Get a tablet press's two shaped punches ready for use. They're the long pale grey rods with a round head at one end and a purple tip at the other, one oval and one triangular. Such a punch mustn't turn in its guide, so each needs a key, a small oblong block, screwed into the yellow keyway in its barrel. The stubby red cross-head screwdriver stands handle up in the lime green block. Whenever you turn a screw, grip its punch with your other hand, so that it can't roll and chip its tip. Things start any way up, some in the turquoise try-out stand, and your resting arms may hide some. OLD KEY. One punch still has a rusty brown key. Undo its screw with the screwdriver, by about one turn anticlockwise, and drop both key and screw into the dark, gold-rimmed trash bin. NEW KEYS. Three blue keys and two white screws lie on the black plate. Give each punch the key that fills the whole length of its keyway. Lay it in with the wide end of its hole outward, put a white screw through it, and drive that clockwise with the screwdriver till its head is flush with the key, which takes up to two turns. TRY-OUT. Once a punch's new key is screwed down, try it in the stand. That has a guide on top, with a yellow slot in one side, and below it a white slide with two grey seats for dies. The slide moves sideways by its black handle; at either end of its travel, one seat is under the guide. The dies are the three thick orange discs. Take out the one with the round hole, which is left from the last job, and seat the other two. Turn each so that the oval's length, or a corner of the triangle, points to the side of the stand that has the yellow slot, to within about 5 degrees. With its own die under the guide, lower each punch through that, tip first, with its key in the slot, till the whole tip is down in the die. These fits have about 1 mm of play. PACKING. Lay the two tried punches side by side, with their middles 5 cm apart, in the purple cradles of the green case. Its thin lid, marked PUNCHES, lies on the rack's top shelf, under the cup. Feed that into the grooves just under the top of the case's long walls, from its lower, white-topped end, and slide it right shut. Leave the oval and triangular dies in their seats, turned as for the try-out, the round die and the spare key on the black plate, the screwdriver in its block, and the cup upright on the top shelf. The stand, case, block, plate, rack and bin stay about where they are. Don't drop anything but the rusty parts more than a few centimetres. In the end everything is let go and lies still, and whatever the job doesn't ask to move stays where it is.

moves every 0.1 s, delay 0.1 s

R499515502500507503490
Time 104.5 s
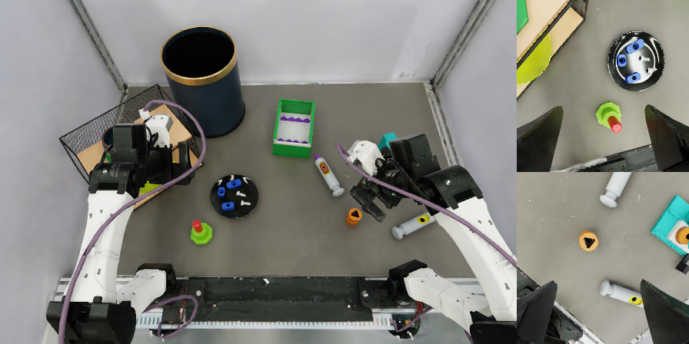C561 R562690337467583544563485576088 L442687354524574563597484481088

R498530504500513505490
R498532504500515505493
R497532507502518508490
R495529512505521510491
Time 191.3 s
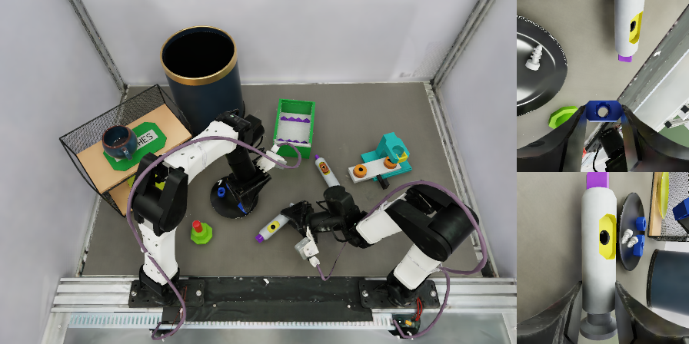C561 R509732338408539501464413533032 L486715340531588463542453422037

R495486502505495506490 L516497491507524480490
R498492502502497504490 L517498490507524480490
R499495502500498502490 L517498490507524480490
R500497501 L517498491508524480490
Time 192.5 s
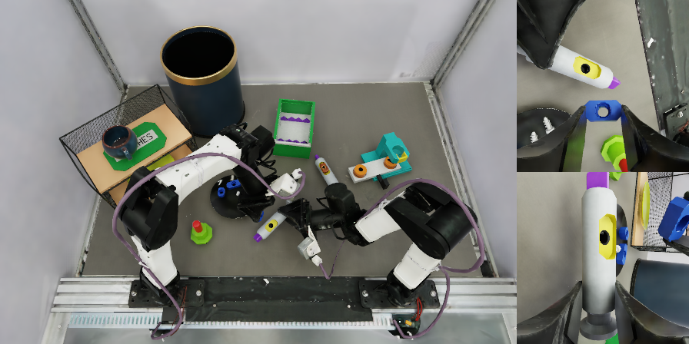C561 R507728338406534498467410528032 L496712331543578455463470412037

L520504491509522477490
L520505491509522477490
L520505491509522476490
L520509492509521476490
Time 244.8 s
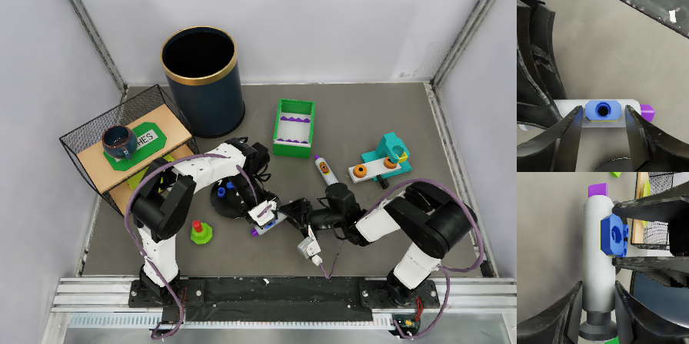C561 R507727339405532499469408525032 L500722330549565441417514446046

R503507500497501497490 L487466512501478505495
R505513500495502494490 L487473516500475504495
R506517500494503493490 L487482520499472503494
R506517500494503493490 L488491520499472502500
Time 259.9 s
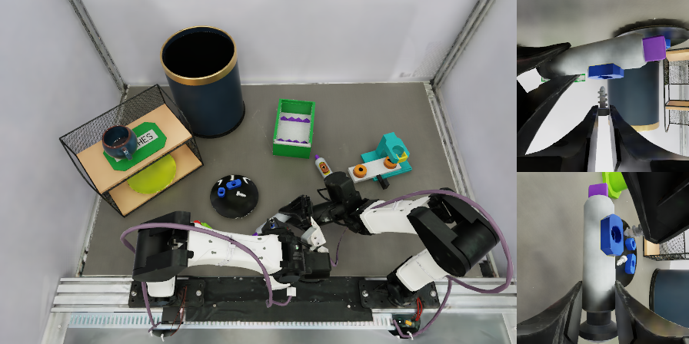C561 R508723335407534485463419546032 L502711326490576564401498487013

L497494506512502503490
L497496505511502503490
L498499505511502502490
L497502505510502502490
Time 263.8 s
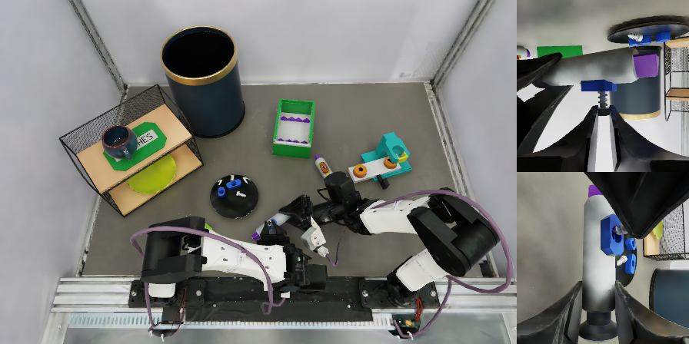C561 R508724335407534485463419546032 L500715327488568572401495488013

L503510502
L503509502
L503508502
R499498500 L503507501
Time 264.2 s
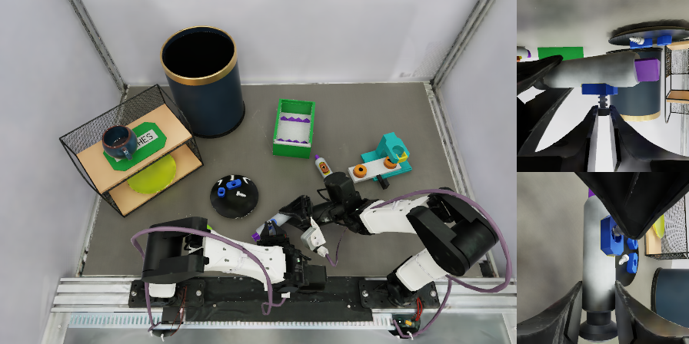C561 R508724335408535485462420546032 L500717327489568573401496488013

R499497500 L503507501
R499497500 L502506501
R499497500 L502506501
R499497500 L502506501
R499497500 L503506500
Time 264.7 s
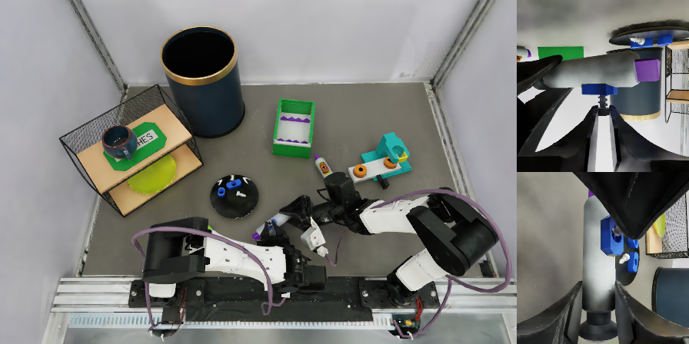C561 R508724335408536486462420546032 L500717327489567573401496489013

R499497500 L502505499
R498497499 L502505499
R498496499 L501504499
R498496500 L501503499
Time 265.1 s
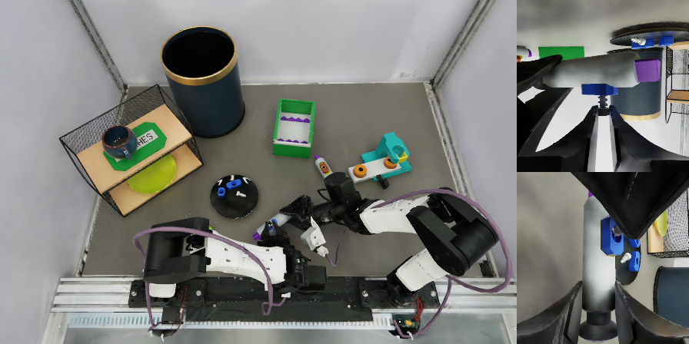C561 R509725335408536486462420547032 L501717327489567573401496489013

R498496501 L501503499
R498496500 L501503499
R498496500 L501503499
R498496500 L501502499
R498496501 L501502499
R498496500 L501502499
R498496501 L501502499
R498496501 L501502499
R499496501 L501502499
R498496501 L501502499
R498496501 L501502499
R498496500 L502498500
R499496500 L504495502
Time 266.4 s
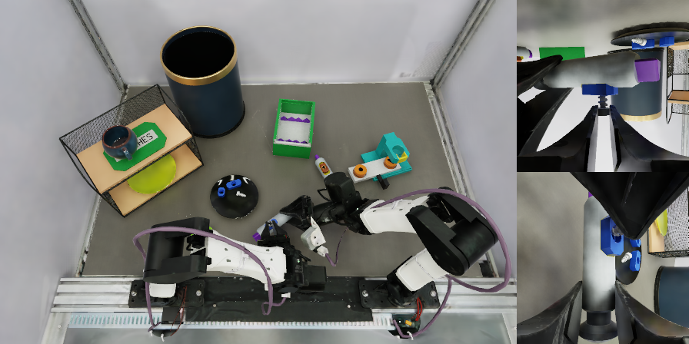C561 R509725336408536486462421547032 L501717327489567573401496489013

R499496501 L505495502
R499496500 L505494501
R499497499 L505495500
L503494500
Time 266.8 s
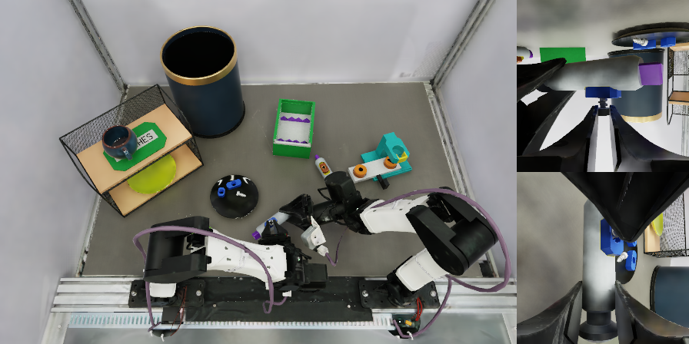C561 R508724336407535486463419546032 L501717328489568573401496489013

R500500498 L503494500
R500500498 L503493499
R500500498 L503493499
L503493500
L502496501
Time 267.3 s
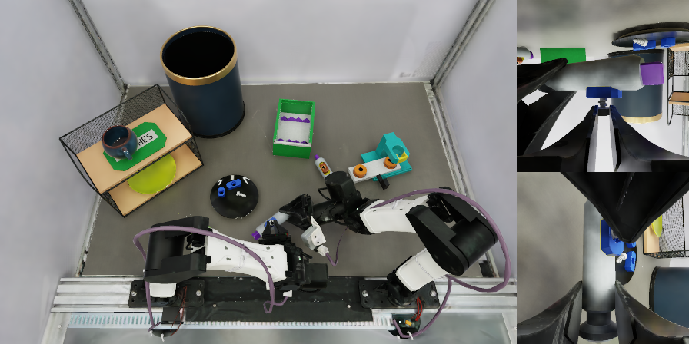C561 R508724336407534486463419546032 L502717327489569572401496489013

L501499501
L501502501
L501504501
L501504501
L501504501
L500503501
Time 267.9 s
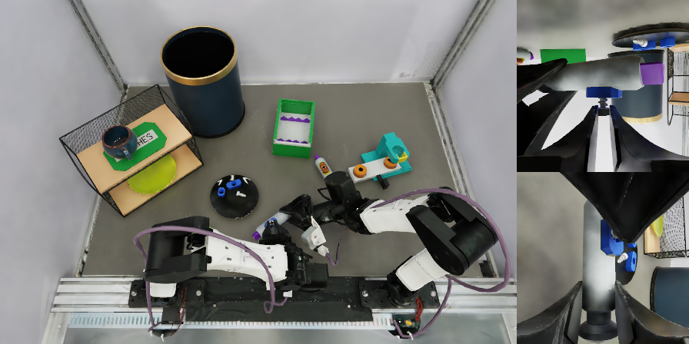C561 R508724336407535486463419546032 L502717327489569572401496489013

L500502501
L500502501
L500502501
L500502501
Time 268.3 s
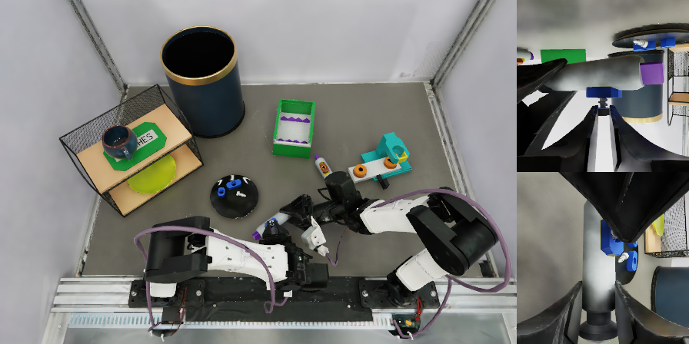C561 R509724336407535486463420546032 L502717327489569572401496489013

L500502501
L500502501
L500502501
L500502501
L500502501
L500502501
L499499504
L499496506
L499496506
L499495506
L498495505
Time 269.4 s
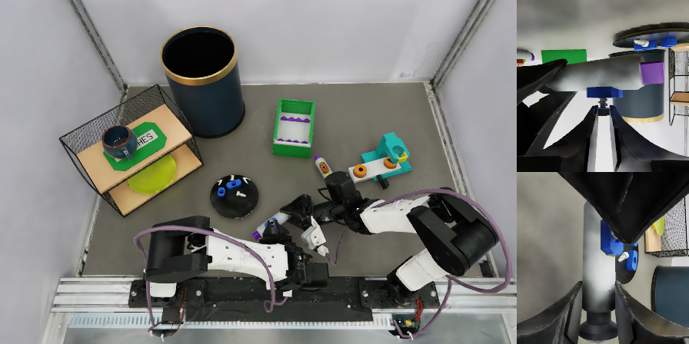C561 R509724336407535486463420546032 L502717328489569572401495490013

L498494505
L498494505
L498493505
L498493504
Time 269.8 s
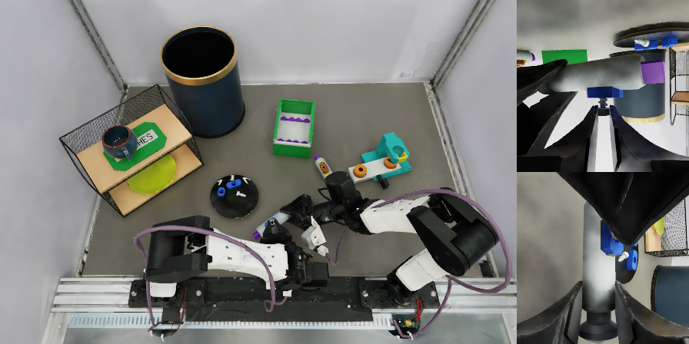C561 R509724336407535486463420546032 L502717328489569572401494490013

L498493504
L498496504
L498498504
L498500504
L498502503
L498502503
L498502503
L498501503
L498501503
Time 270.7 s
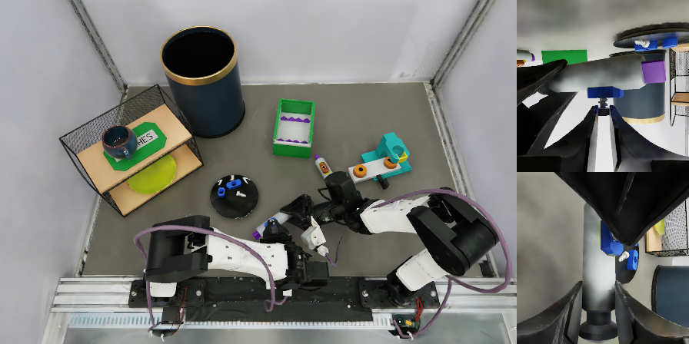C561 R509724336407535486463420547032 L502718328489569572401495489013

L498501503
L498501503
L498501503
L498501503
L498501503
L498501503
L499501503
L499501502
L499500502
L499500502
L499500502
L499495502
L499489501
L499484500
L498479500
L499480500
R501502500 L500482500
R502505500 L500485501503500498490
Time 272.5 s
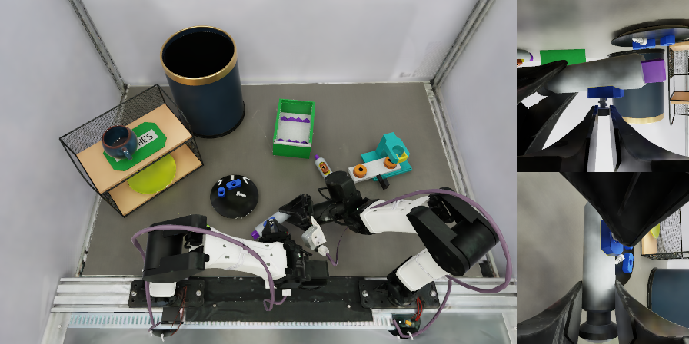C561 R508722336407533485464418545032 L501716328488570571401494489013

R503506501499501497490 L501486501503500498490
R503505501499501497490 L501486501504500498490
R502505501499501497490 L501486502504500498490
R503506501499502497490 L500486502504500498490
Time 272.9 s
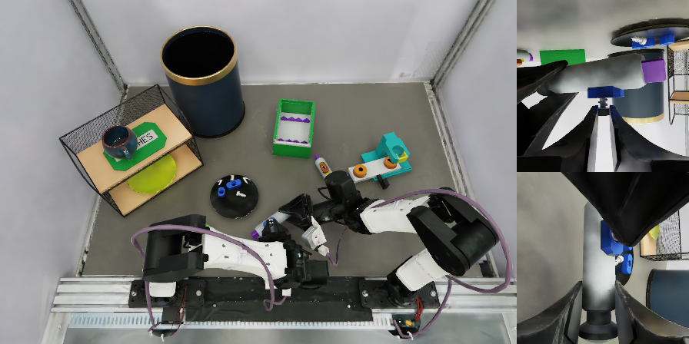C561 R508722336407533485464418544032 L501716328488570570401493489013

R503507501499502497490 L500488502503500498490
R504508501499502497490 L501490502503500498490
R504510501498502496490 L502492502503500498490
R505511501498503496490 L502494503503500499490
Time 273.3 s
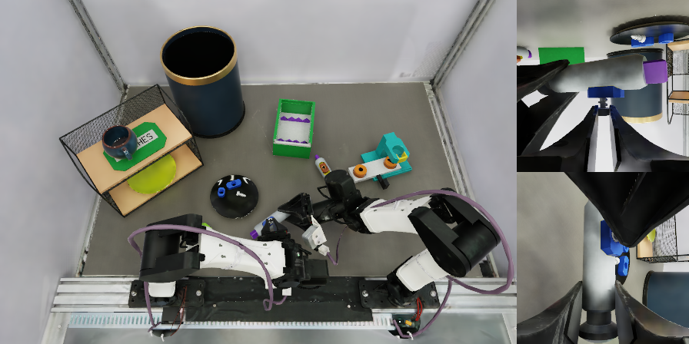C561 R507721336407532484464417543032 L501714328488570570401495488013

R505511501498503496490 L502494503503500499490
R505511501497503496490 L502494503
R505511501497503496490 L502495502
R505511501498503496490 L502495502
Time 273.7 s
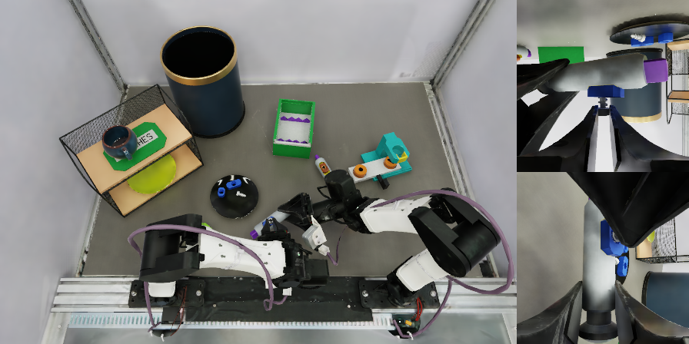C561 R507721336407532484464417543032 L501714328488570570401495488013

R504510501498503496490 L501496502
R504509501498503497490 L500497502
R504508500498502497490
R503507499498501498490
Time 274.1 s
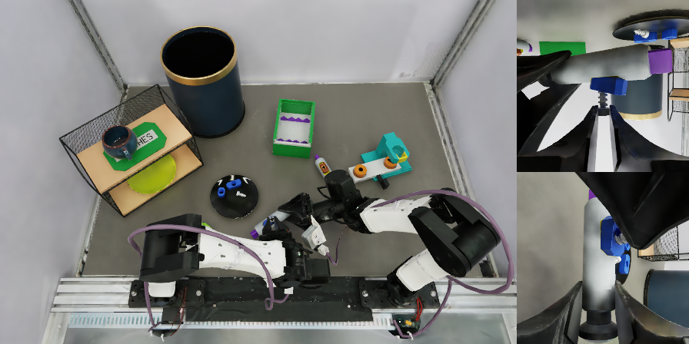C561 R508722336407533485464418544032 L502713329490568572401497488013

R503507499 L498501500
R502505499 L498502499
R502503499 L498502499
R502501499 L498502499
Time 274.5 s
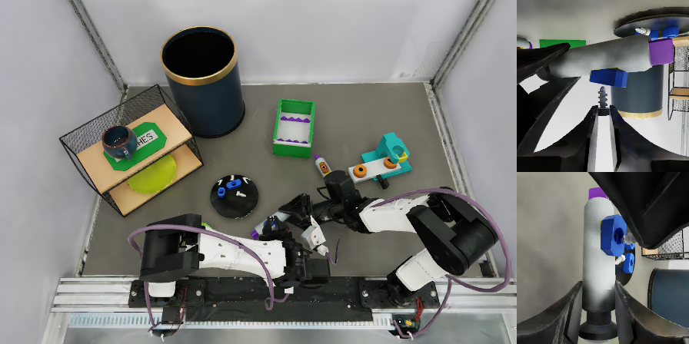C561 R508723336407534485463419545032 L502713329490568573401497488013

L498502499
L498502499
L498502499
L498502499
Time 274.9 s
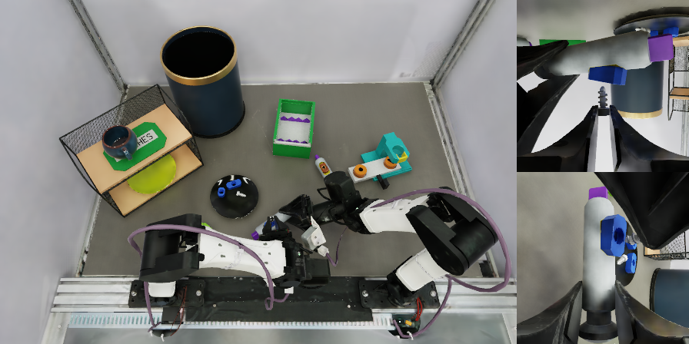C561 R508724336407535485462419545032 L502713329490568573401497488013

L498502499
L495504499
L493505498
L493506498
L494507498
L497509499
L497509500
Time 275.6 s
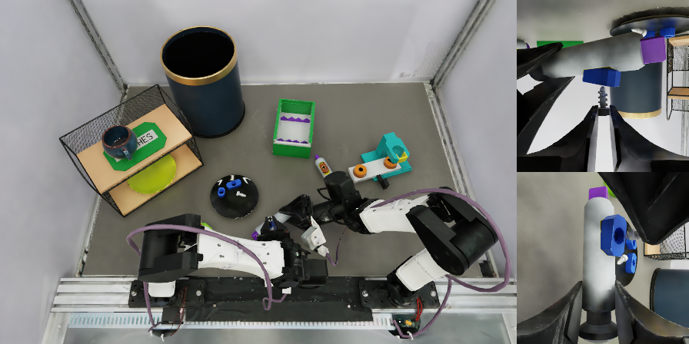C561 R508724336407535485462419545032 L500713329489568573401496488013

L496508501
L495506502
L495504504
L496503503
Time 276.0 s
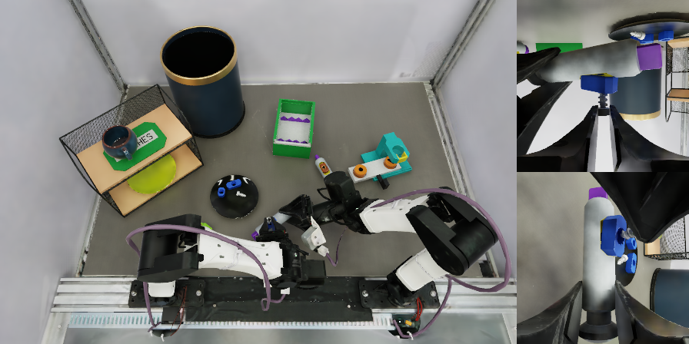C561 R508724336407535485462419545032 L500714329489568573401497488013

L498504502
L498504502
L498505502
L498505502
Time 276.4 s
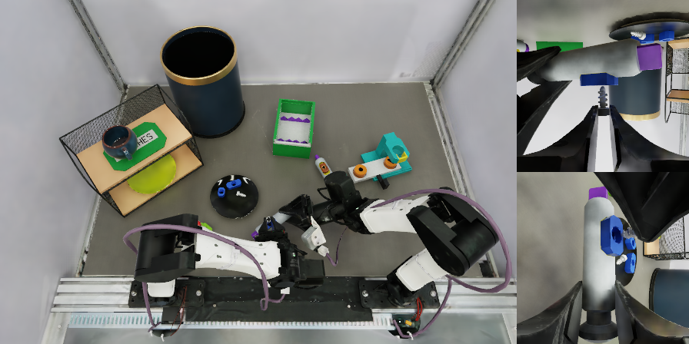C561 R508723336407534485463419545032 L500714329490568573401498489013

L498505502
L498504501
L499503500
L498502500
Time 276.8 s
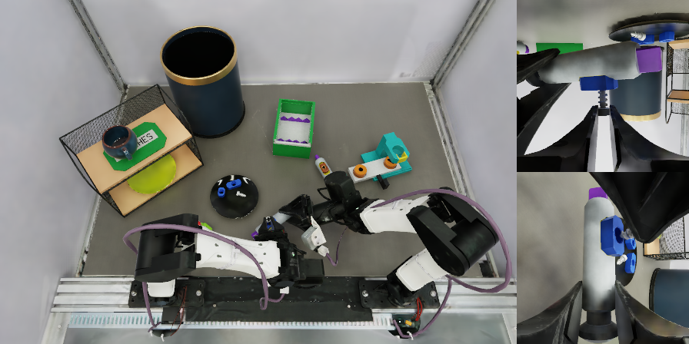C561 R508723336407534485463419545032 L500715329490568572401497489013

L498502500
L498502500
L498501500
L498501500
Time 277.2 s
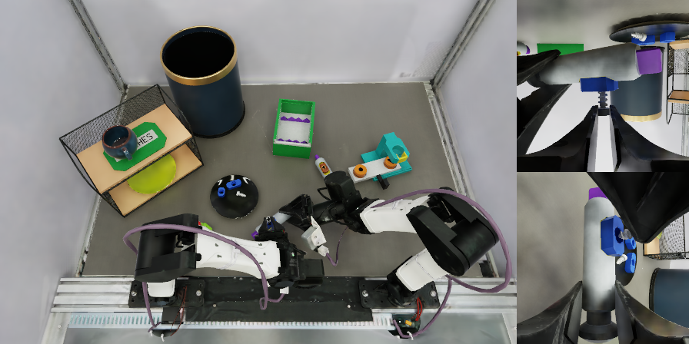C561 R508723336407534485463419545032 L500715329490568572401497489013

L498501500
L498501500
L498501500
L498501500
L498501500
L499501498
L501501497
L502501496
L504501494
L504501494
L504501494
L503501495
L503501496
L503501496
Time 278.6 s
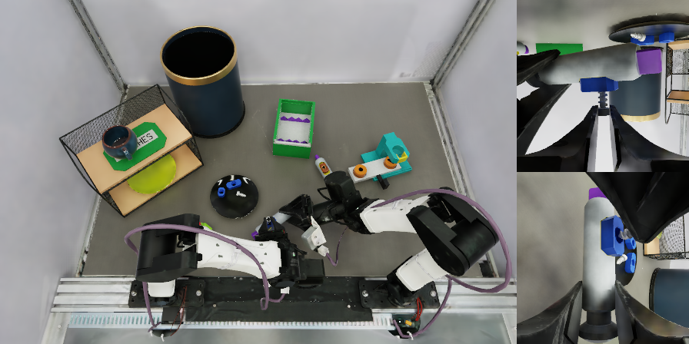C561 R508723336407534485463419545032 L500715329489568572401497488013

L502501496
L502501497
L503499499
L503499500
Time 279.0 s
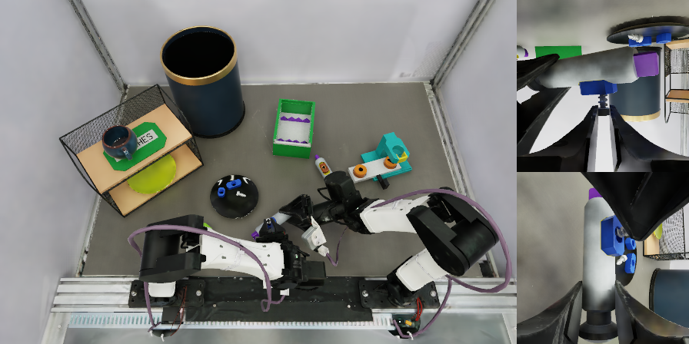C561 R508723336407534485463419545032 L500716328488568572401495488013

L503499500
L503499500
L503499500
L503499500
L503499500
L502499500
L502499500
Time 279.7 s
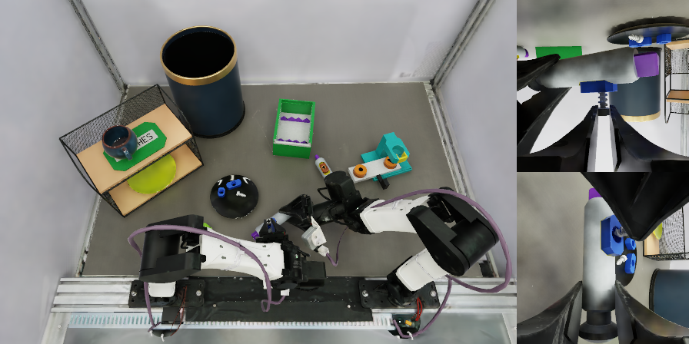C561 R508723336407534485463419545032 L500716328488569572401495488013

L502499500
L504499501
L506499502
L506501503
L504505503
L501508503
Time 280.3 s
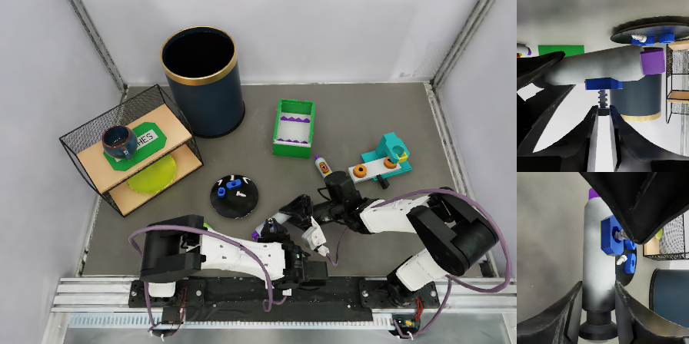C561 R508723336407534485463419545032 L501715328489569572401497488013

L500509503
L499507503
L499507503
L498507503
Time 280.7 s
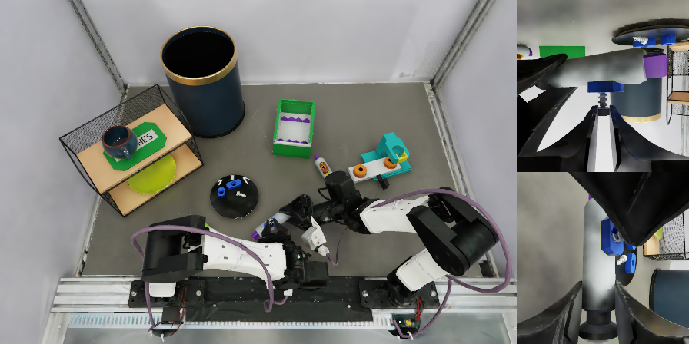C561 R508723336407534485463419545032 L502716328490569572401497488013

L497506503
L497505503
L497505503
L497505503
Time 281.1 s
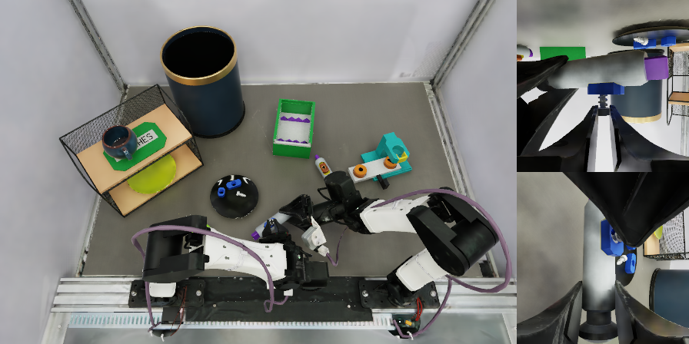C561 R508723336407534485463419545032 L502716328489569572401497488013

L497504503
L498502502
L499501501
L498501501
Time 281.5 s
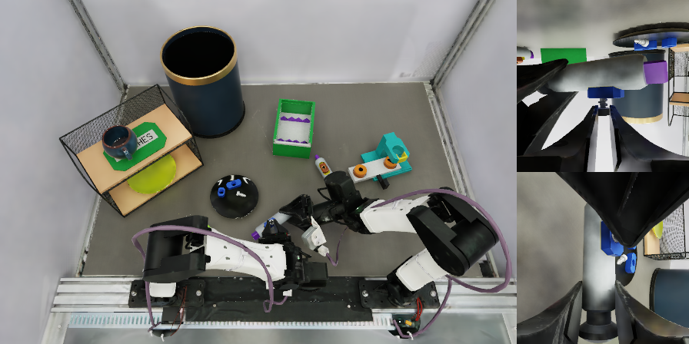C561 R508723336407534485463419545032 L502717328490568572401496489013

L498501501
hold
hold
hold
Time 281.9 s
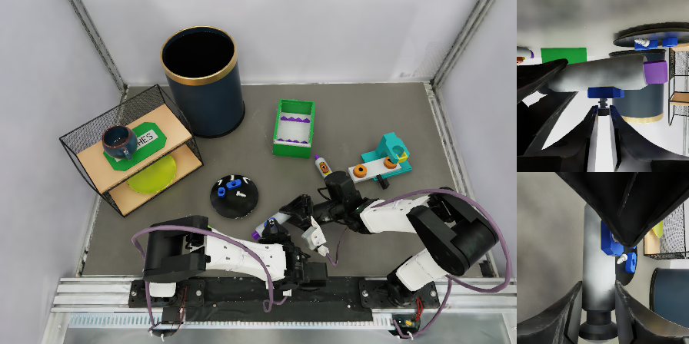C561 R508724336407535485463419545032 L502717328490568572401497489013

hold
L497501500
L497501500
L498501500
L498500500
L498500500
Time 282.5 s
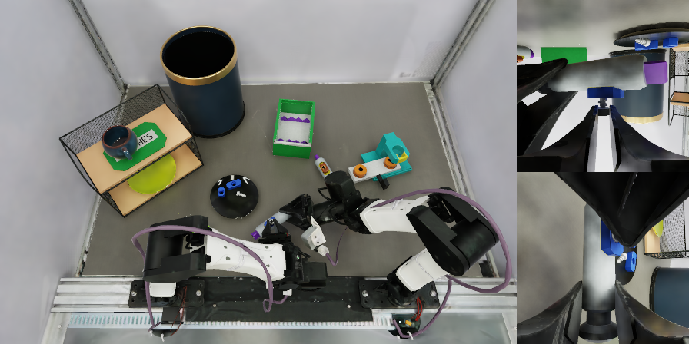C561 R508724336407535486463419545032 L502717328490568573401497489013

L498500500
L498500500
L498500500
L498500500
hold
L501498498
L501498498
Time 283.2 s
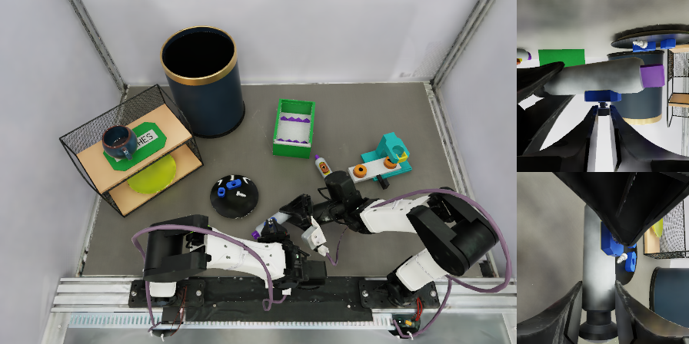C561 R508724336407535485463419545032 L501718329489568572401496488013

L501498499
L501498499
L501498499
L500498499
L500498500500500499514
L500498500
L500498500
L501498500500500499491
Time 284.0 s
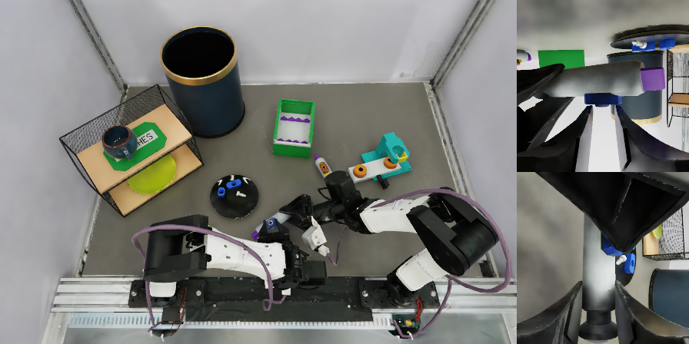C561 R508723335407533484463419545032 L501718329489569572401495488026

R501502502 L501498501500500499489
R501502502 L501498501500500499491
R501502502 L502498500
R501502502 L502498500
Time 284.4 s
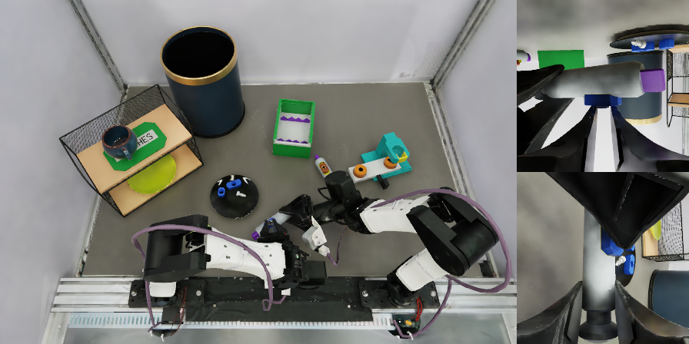C561 R508723335407533484463419545032 L501718329489569572401496488016

R501502502 L502499500
R501502502
R501502502
R501502502
R501502502
R500502501
hold
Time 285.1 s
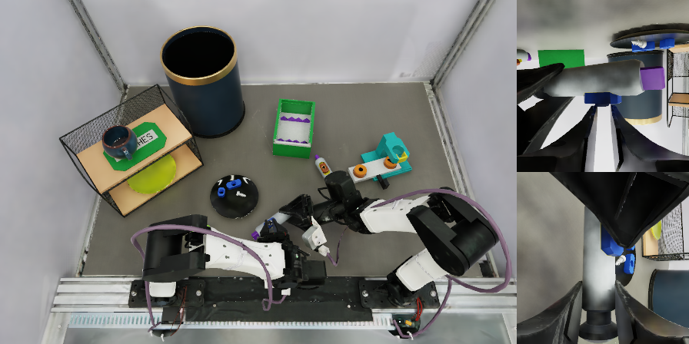C561 R508723336407534485463419545032 L501718329489569572401496489016

hold
hold
hold
hold
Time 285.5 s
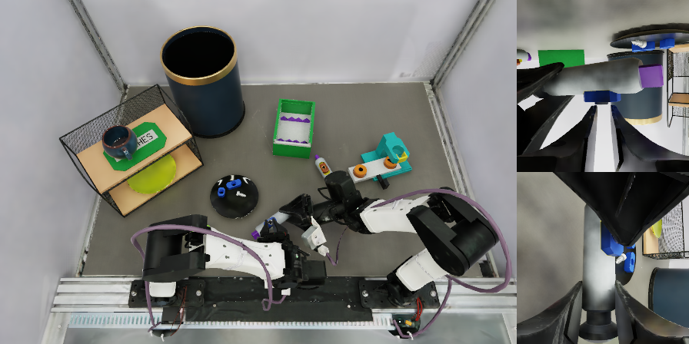C561 R508723336407534485463419545032 L501718329489569572401496489016

L501498500501500499508
L501496500501500499508
L497482498499498499508
L493467497497496499500
L479469498492490499500
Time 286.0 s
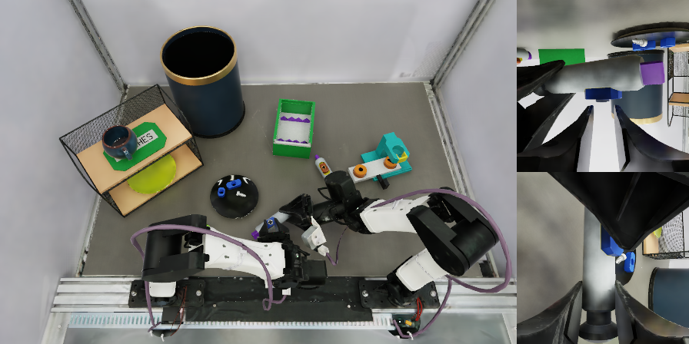C561 R508723336407534485463419545032 L501715328489569571401497488024

L465480498487485499500
L452497498482481501505
L446507499479479502505
L446510497478478500506
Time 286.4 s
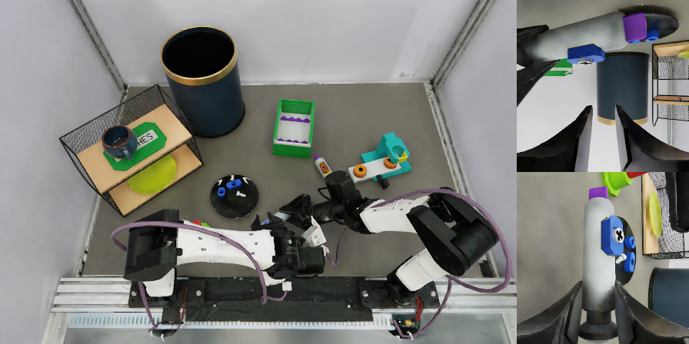C561 R508723336407534485463419545032 L493708329485579560403500475028

L447511495478479498500
L446513493478480497505
L446514492478480496500
L448515491478480495505
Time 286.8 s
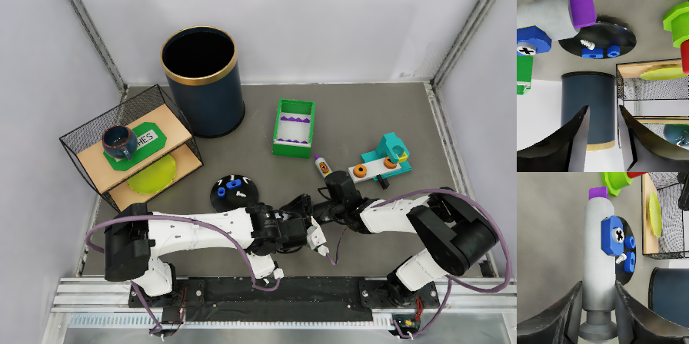C561 R508723336407534485463419545032 L480707331481589541410501456033

L450515490478481494500
L452515490478483492505
L453515489478484490500
L468514489483490494500
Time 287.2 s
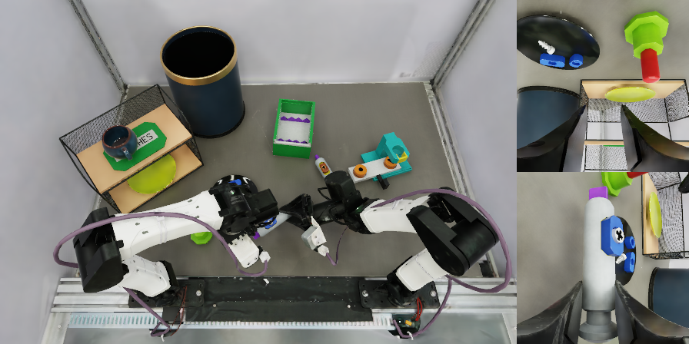C561 R508723336407534485463419545032 L465708332485596523422503437038

L473514488484492493500
L478515488485494494500
L475516489485493493500
L480513490489495495500
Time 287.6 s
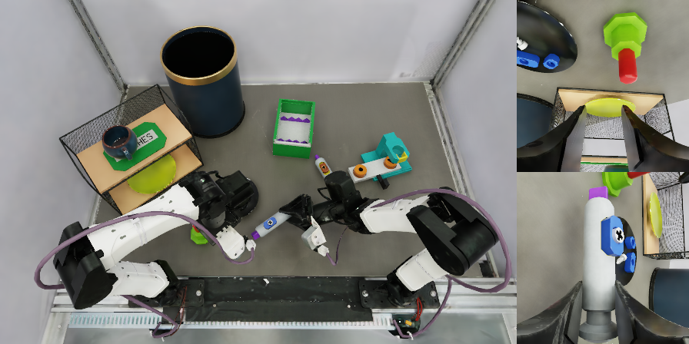C561 R508723336407534485463419545032 L456709332492599512430503429039

L488516489490498496505
L493520489491500497505
L493522490491499498500
L493521492492498498500
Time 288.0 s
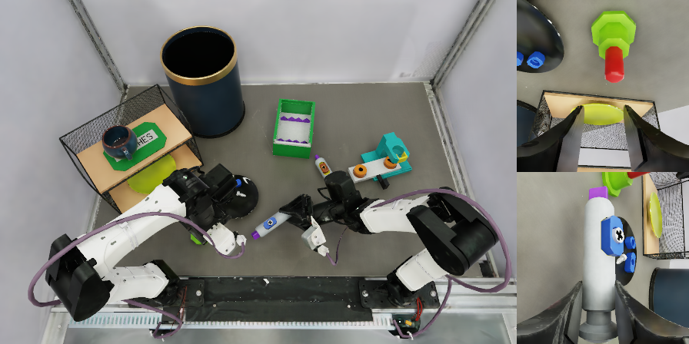C561 R508723336407534485463419545032 L452711331495600506432502426043

L496519494494499497500
L498518495494499497500
L498518495495499496500
L499516496495499497500
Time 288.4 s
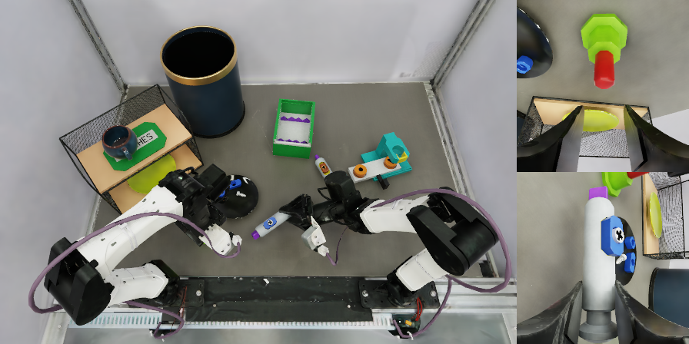C561 R508723336407534485463419545032 L450713330497600504433501425043

L500515495495499497500
L502512495496500498500
L502512495496500499500
L502511495496500499500
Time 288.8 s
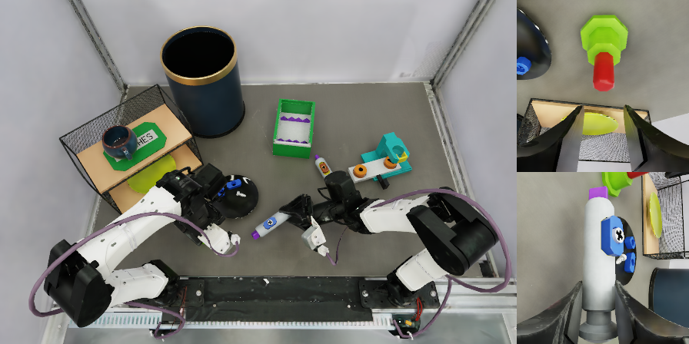C561 R508723336407534485463419545032 L450714331499600504434502425043

L501511494496500499500
L501510495496500499500
L501507497497500500500
L501503499
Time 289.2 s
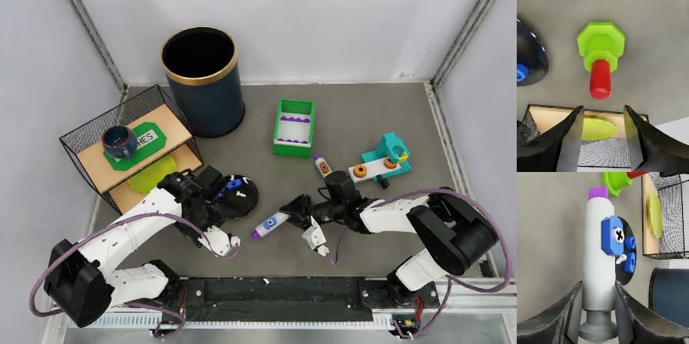C561 R508723336407534485463419545032 L450716329500600501434501425043

hold
hold
hold
hold
